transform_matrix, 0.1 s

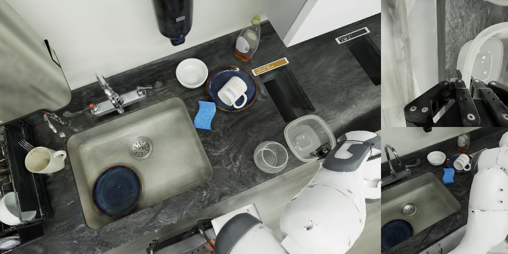R 311 -616 34, 40 3 -92, 92 1 40, 10. Camera 359 -116 884, 26 -10 -96, -36 -93 0
matrix: -0.022 0.918 0.397 0.311 1.000 0.012 0.029 -0.616 0.022 0.397 -0.917 0.034; gripper: 0.010

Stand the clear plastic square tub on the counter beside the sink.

matrix: -0.025 0.917 0.398 0.312 0.999 0.014 0.029 -0.618 0.021 0.399 -0.917 0.033; gripper: 0.000
